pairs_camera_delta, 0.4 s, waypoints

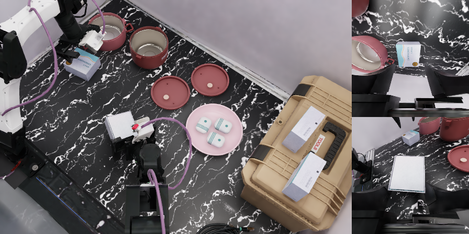R -165 66 1142, -53 -66 54, 84 -30 45, 85. L -346 -236 1251, 24 57 78, -47 78 -42, 91. Camera 1131, 3 -45 -89

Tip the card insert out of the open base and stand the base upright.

R: position x=-12 y=-21 z=-11 rotation rx=-2.3 ry=-9.3 rz=+5.4 grip=-6 | L: grip=+1
